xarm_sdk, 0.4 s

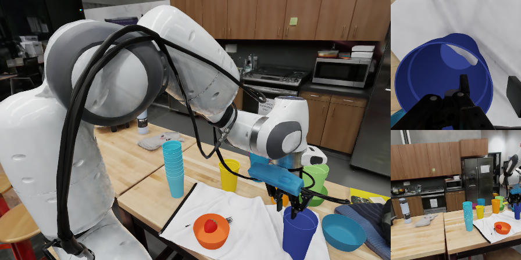R 415 -254 144, -7 -10 -99, 34 93 -12, 42. Camera -131 -300 660, 76 48 -43, 51 -86 -5
arm.set_servo_cartesian([415.4, -253.6, 143.6, -173.1, -1.4, 159.6])
arm.set_gripper_position(407)

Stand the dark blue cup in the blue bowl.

arm.set_servo_cartesian([415.2, -251.9, 138.0, -174.5, -0.1, 159.5])
arm.set_gripper_position(0)
